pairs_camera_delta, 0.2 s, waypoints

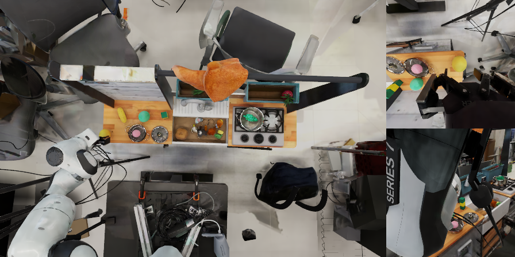R -488 46 1027, 1 -16 99, -100 -7 0, 81. Camera 1123, 1 -5 -100

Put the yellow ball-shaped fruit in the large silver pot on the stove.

position x=-4 y=-1 z=+17 rotation rx=-0.1 ry=-0.2 rz=+0.0 grip=+1
